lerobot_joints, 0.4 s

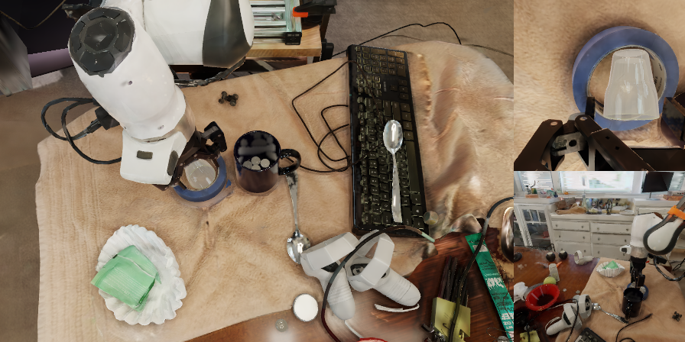R joints -8 17 10 -137 8 150 -41, 483 42 52, -6 13 -99, -56 82 14, 67. Camera 777 145 641, -45 0 -89, 0 100 1
{"j1.pos": -8.0, "j2.pos": 17.0, "j3.pos": 10.1, "j4.pos": -137.1, "j5.pos": 7.6, "j6.pos": 150.1, "j7.pos": -40.6, "grip.pos": 76}

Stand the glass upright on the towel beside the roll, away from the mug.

{"j1.pos": -8.1, "j2.pos": 17.8, "j3.pos": 10.5, "j4.pos": -136.6, "j5.pos": 7.8, "j6.pos": 150.3, "j7.pos": -40.7, "grip.pos": 76}
